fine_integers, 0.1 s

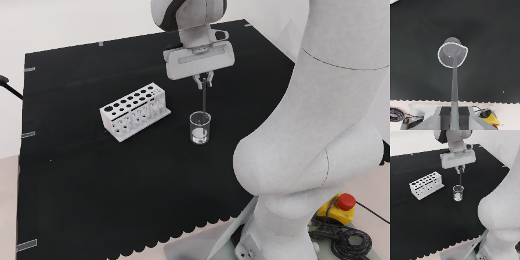R 409 17 236, -48 -4 -88, 6 -100 1, 7. Camera -231 298 742, 66 -26 -71, -35 -94 2
40882,1687,23612,30167,907,-7660,728

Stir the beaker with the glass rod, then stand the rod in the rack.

41965,994,23578,30006,1167,-7088,0
